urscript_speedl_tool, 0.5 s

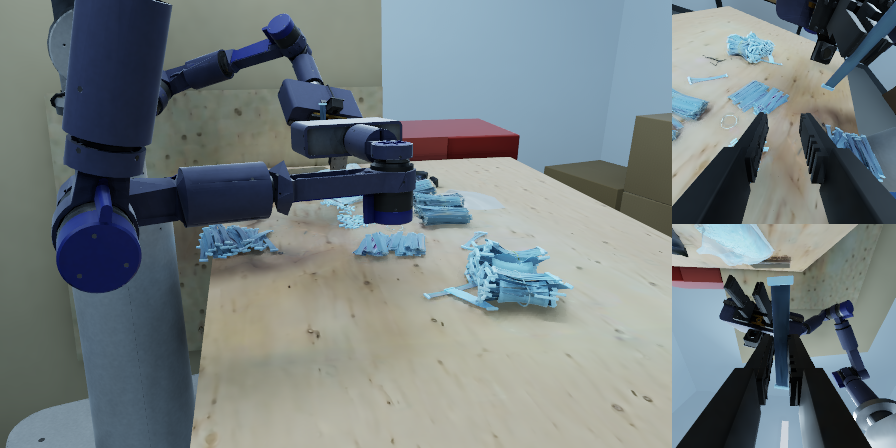R -19 174 963, -31 9 95, -95 0 -31, 9. L -2 213 1037, 26 52 -81, -88 -21 -43, 23. Camera 365, 0 33 94, 100 0 0

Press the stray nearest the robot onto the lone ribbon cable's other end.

speedl(in_tool([0.032, 0.042, 0.002, 0.01, 0.35, -0.01]), a=5) # right
rq_move(244) # right
speedl(in_tool([-0.029, -0.016, -0.001, 0.10, -0.26, -0.18]), a=5) # left
rq_move(212) # left
